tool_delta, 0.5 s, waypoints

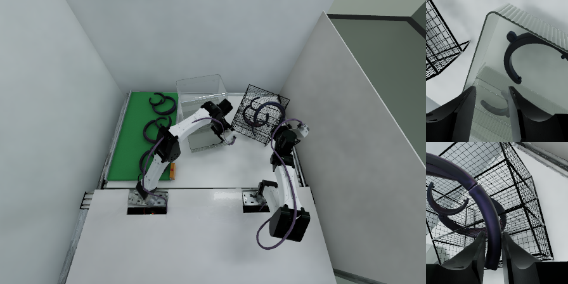R 371 727 481, 37 21 91, 71 56 -42, 16. L 84 818 512, 39 92 1, -75 33 -57, 34. Camera 964, 3 88 47, 100 -4 0

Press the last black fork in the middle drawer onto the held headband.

R500500500500500499484 L487505545500500500501
